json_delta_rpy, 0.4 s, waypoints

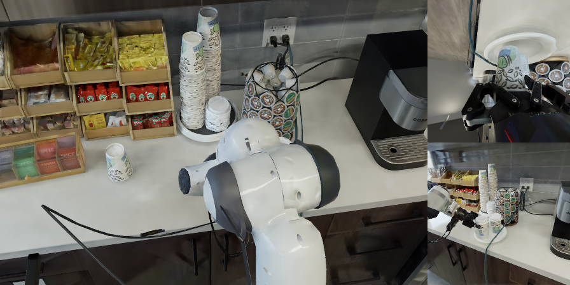R 536 -187 101, 24 -83 -50, 96 28 -1, 80. Camera -189 200 1138, 64 -18 -74, -27 -96 0

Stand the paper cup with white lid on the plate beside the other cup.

{"arm": {"position": {"x": -0.1, "y": -0.2, "z": -1.9}, "rotation": {"roll": 1.3, "pitch": 0.0, "yaw": 0.0}, "grip": 0.90}}
